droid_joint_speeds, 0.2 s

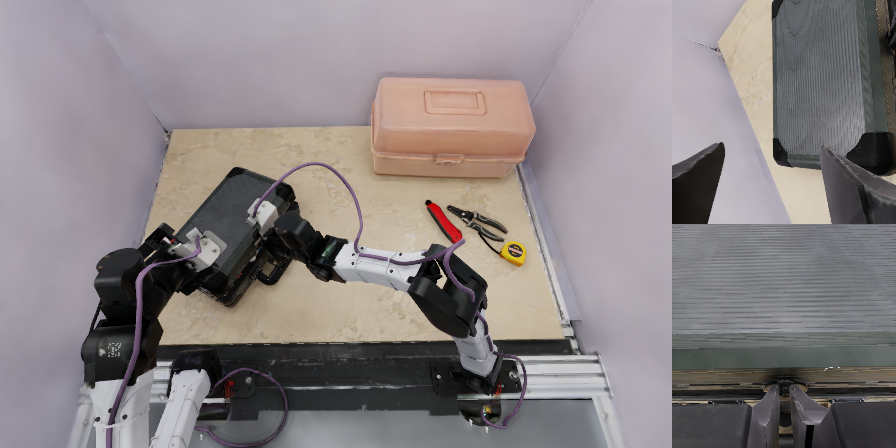R joints 58 118 81 11 -1 -1, 303 193 117, 46 78 -43, 86 -51 0, 8. L joints 4 33 55 -48 11 50, 218 312 277, 88 -13 -45, -42 -66 -63, 72. Camera -83 7 925, 47 0 -88, -1 -100 -1

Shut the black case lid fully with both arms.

[0.00, 0.05, 0.38, -0.39, 0.00, 0.00, 1.00, 0.00, 0.00, 0.00, 0.00, 0.00, 0.00, 0.21]
